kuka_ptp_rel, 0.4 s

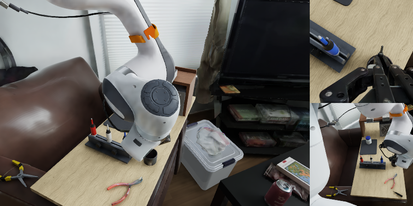R joints -6 27 -26 -135 91 143 40, 459 -229 304, 47 24 -85, 47 -88 1, 8. Camera 45 -392 744, 81 29 -52, 36 -93 4

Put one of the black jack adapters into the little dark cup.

PTP_REL {A1 -0.26, A2 1.75, A3 0.40, A4 0.61, A5 1.85, A6 -0.35, A7 -1.63}
GRIP(0.3)
